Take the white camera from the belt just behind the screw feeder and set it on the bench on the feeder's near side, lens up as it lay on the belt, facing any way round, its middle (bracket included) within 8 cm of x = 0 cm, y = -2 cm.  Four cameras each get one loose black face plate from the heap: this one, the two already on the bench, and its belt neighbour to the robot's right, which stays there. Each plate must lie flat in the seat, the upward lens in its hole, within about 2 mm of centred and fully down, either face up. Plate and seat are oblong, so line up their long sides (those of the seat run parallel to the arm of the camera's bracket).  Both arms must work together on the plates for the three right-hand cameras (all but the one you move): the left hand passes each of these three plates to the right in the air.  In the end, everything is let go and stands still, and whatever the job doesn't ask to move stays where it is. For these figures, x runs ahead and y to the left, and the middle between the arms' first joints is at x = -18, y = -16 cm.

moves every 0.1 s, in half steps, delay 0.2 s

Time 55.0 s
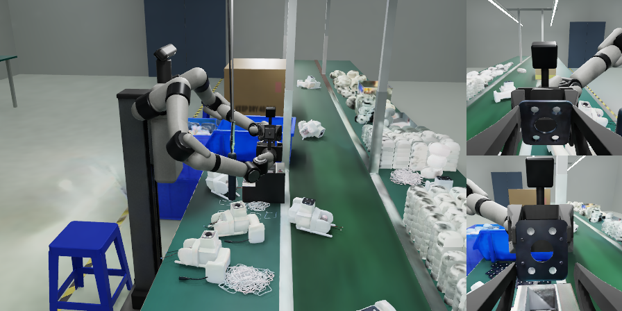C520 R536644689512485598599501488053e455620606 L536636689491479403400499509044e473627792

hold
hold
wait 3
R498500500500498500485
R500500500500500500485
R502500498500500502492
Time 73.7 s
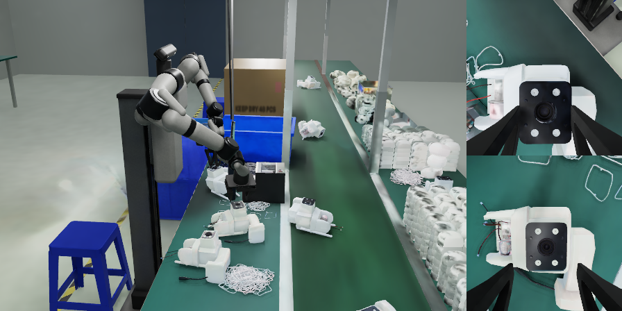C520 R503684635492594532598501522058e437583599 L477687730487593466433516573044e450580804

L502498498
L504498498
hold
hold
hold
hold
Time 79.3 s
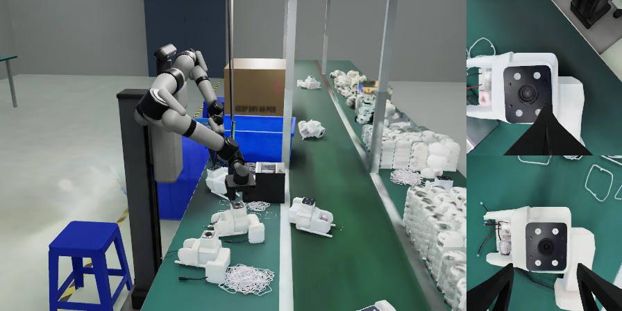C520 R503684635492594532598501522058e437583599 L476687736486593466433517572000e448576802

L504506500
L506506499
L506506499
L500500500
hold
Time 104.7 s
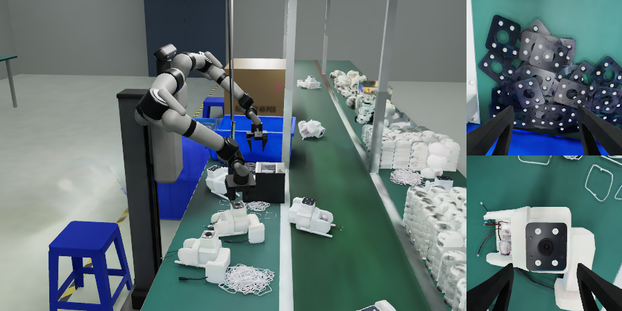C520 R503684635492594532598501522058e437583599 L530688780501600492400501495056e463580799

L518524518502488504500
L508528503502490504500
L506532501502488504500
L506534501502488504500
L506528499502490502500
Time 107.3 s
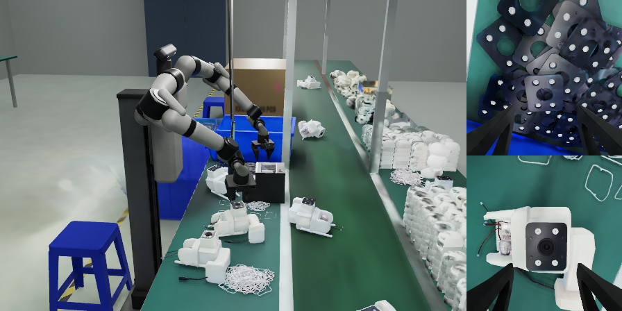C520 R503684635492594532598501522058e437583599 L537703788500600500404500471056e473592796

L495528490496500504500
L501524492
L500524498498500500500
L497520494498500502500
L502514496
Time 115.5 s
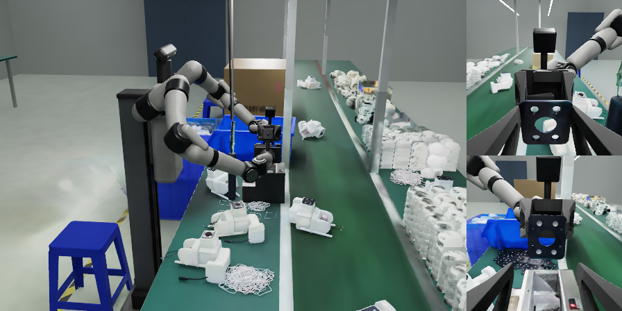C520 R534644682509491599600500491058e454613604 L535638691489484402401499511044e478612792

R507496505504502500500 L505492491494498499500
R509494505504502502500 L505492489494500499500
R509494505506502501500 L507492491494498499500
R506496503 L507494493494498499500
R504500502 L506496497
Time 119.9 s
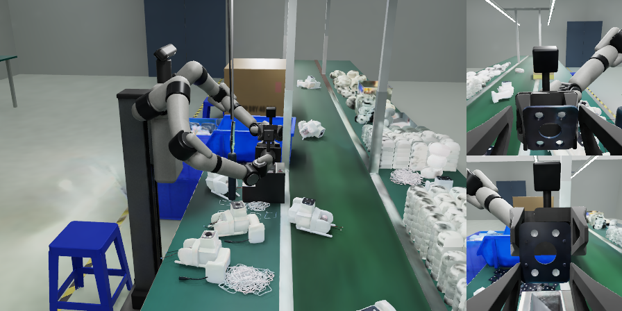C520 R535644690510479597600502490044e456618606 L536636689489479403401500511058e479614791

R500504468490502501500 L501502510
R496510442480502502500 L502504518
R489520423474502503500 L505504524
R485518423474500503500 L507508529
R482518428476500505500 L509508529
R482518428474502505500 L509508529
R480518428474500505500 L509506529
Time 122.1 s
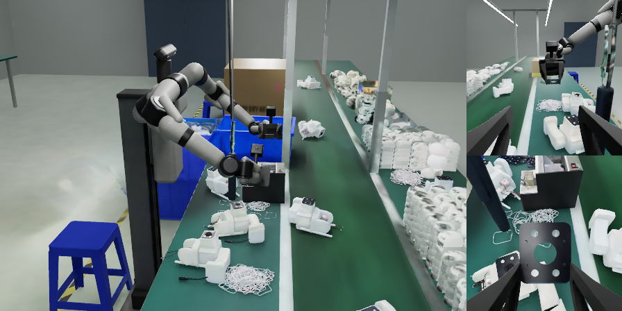C520 R518661623510555583599504486044e438588597 L537640708488479403401500513058e475613795

R481512420474502503500 L506502513
R481514420476502505500 L505502511
R481514420476502503500 L505502510
R481514422476502503500 L505502508
R479514422474502503500 L505502506
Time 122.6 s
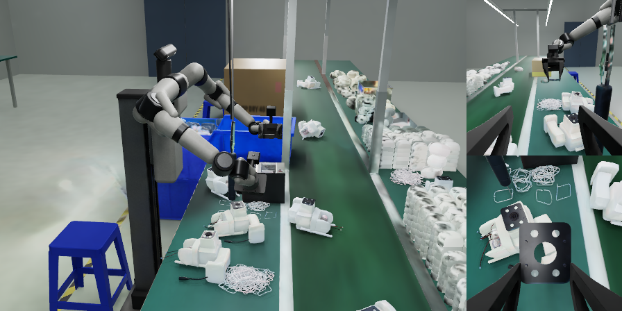C520 R513664605509572569599503484044e436585597 L538640710488479403401500512058e474613796

R481512422474502503500 L502502504
R479512422476502503500
R477514422476502503500
R474518426474502503500
R475518434476504505500
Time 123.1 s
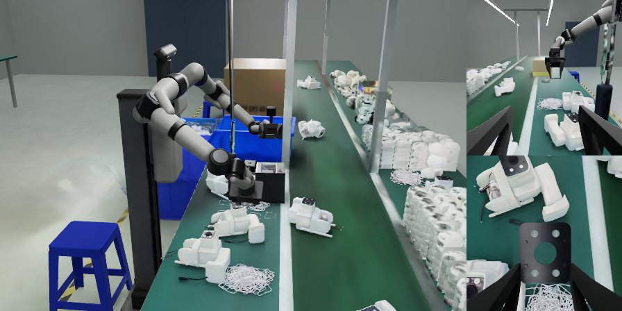C520 R509668587506585553599503483044e436584597 L538640710489479403401500512058e474613796

R483508456486504502500
R479510472488504501500
R472516479486502502500
R468518485486502504500
R475514489488502503500
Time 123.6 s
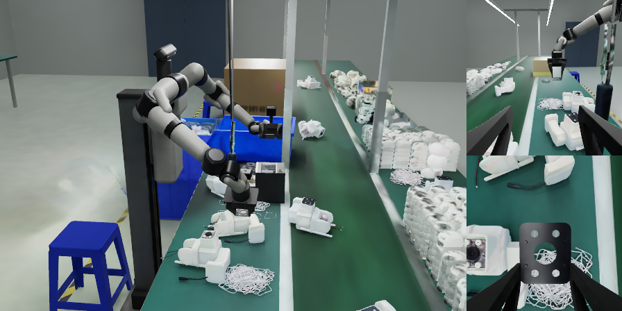C520 R503671578506591540598502482044e435583597 L538641710489479403401500512058e474613796

R479508490490502501500
R483506492494502501500
R485504494494500501500
R487506493
R485506496496502502500
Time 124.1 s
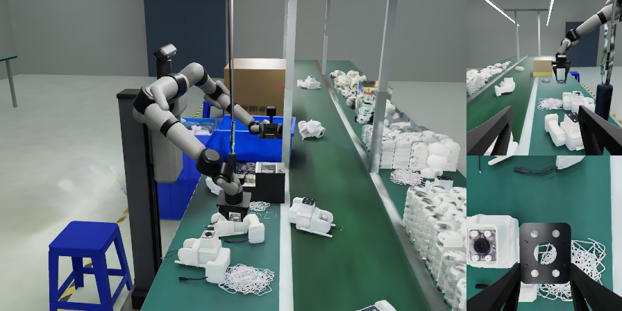C520 R499675577505594534598502481044e432580598 L538641710489479403401500512058e474613796

R485506496494502503500
R485506496494502503500
R491502495
R495498492
R495500494
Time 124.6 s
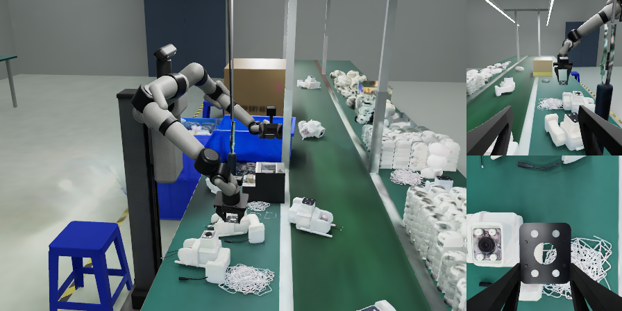C520 R497676578504595532598503481044e431579598 L538641710489479403401500512058e474613796

R495500494
R498500496
hold
hold
hold
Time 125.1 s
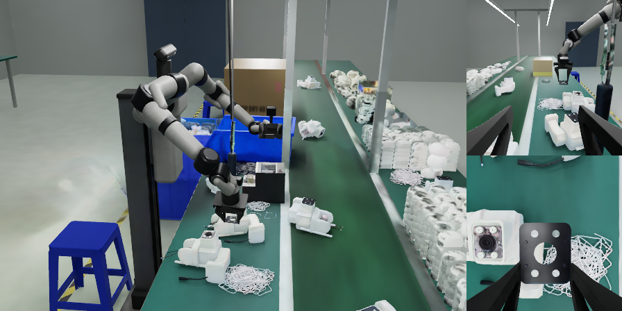C520 R496676577504595531598503480044e430579598 L538641710489479403401500512058e474613796

R478514502502500500500
R458526505
R441536509504500500500
R441538511506498499500
R449532510506498501500
R472518505
R478514502
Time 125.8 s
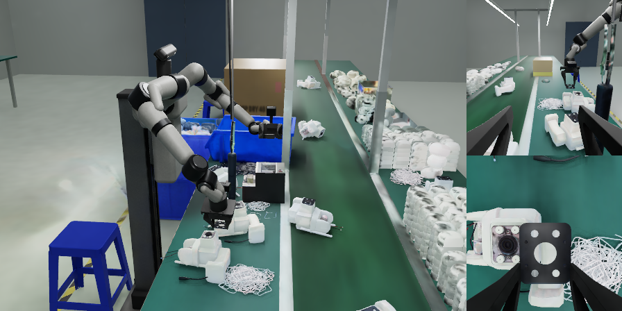C520 R485683579505594534598502481044e429578599 L538641710489479403401500512058e474613796

R476514503
R470516503504500500500
R476514505
R484512504
R486508498
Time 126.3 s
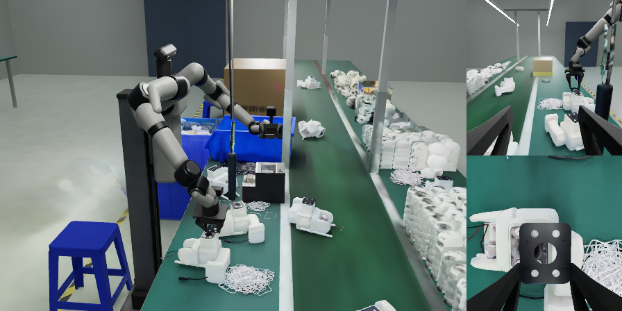C520 R480686580505593536598502481044e428579599 L538641710489479403401500512058e474613796

R486506498
R486506498
R484510500
R486510500502500502500
R490506501
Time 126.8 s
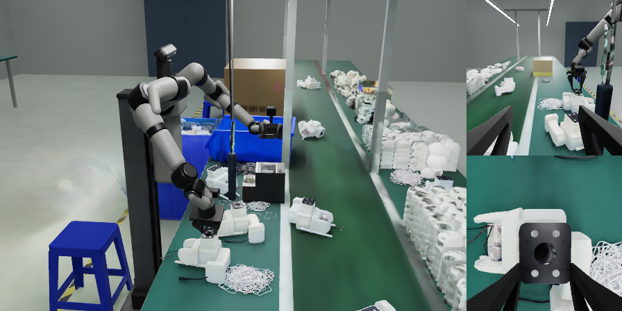C520 R477688580505593535598502481044e428579599 L538641710489479403401500512058e474613796

R494502499
hold
hold
R502502504504500502500
R507502507506500501500
R506502503
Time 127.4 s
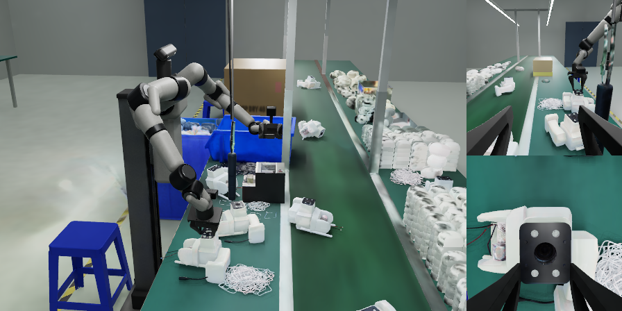C520 R476688580504593536598503481044e428579598 L538641710489479403401500512058e474613796

R509500507
R508498503
R506498501
R506498501
R506498501
R504500502
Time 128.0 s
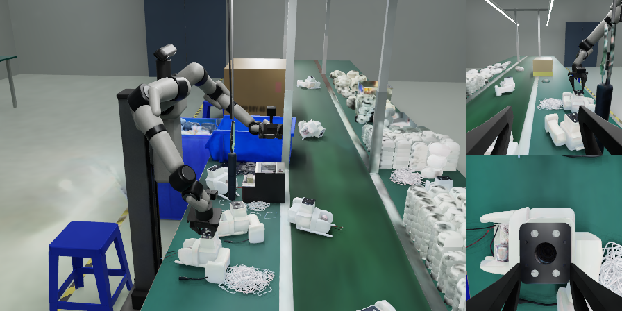C520 R476689580504593537598504481044e428580598 L538641710489479403401500512058e474613796

hold
hold
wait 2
R500500500500500500515
R500500500500500500515
R500500500500500500511
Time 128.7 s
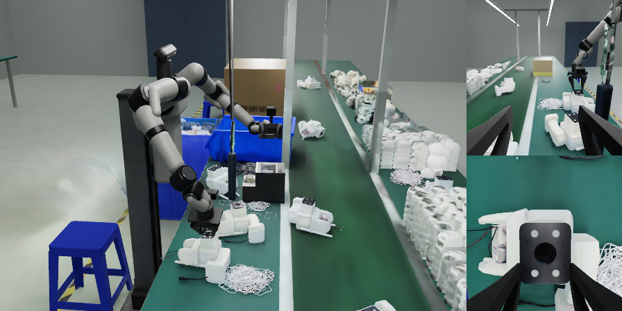C520 R476689580504593538598504481047e428580598 L538641710489479403401500512058e474613796

hold
hold
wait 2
R500484500
R500468500
R498456498
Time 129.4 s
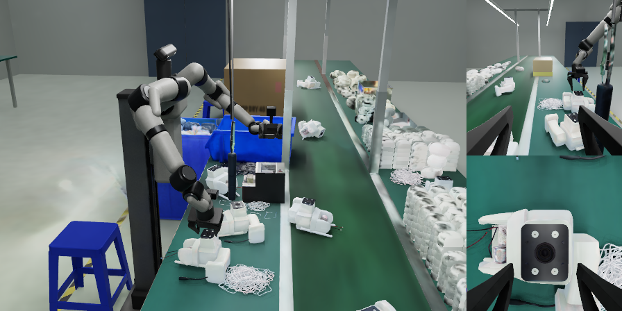C520 R476689580504592538598504481058e428579599 L538641710489479403401500512058e474613796

R500450498
R498460498
R496472500
R496488502
R496496502
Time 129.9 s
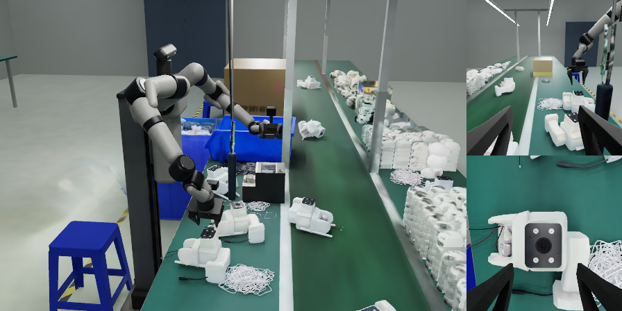C520 R477679580504593538598503481058e425575600 L538641710489479403401500512058e474613796

R494500505
R494500505
R494500503
R494500503
hold
hold
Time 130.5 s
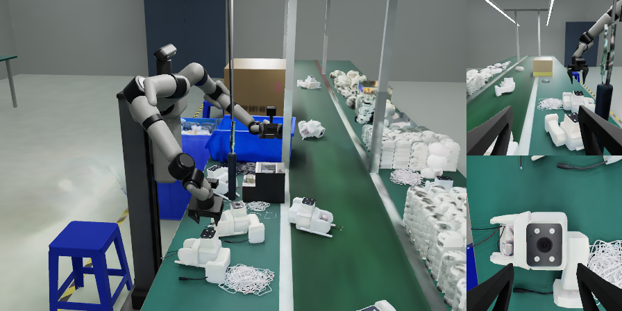C520 R477679580504592538598504481058e425574600 L538641710489479403401500512058e474613796

hold
hold
hold
hold
hold
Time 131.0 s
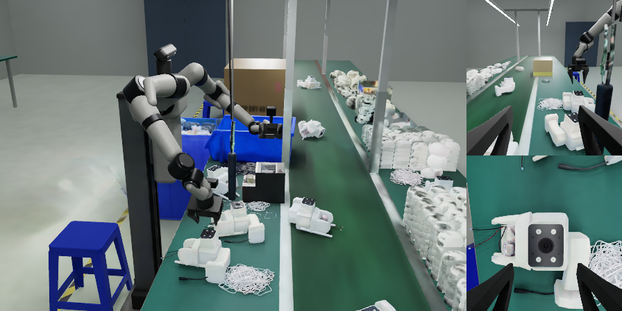C520 R476679580504592538598504481058e425574600 L538641710489479403401500512058e474613796

hold
hold
hold
hold
hold
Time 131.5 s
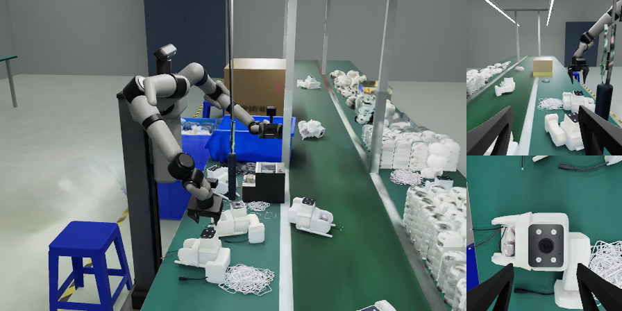C520 R476679580504592538598504481058e425574600 L538641710489479403401500512058e474613796

hold
hold
hold
hold
hold
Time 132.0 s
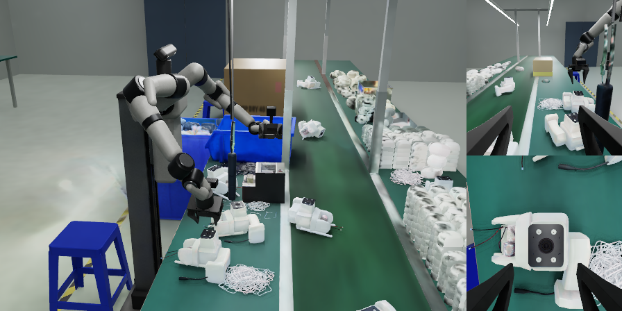C520 R476679580504592538598504481058e425574600 L538641710489479403401500512058e474613796

done
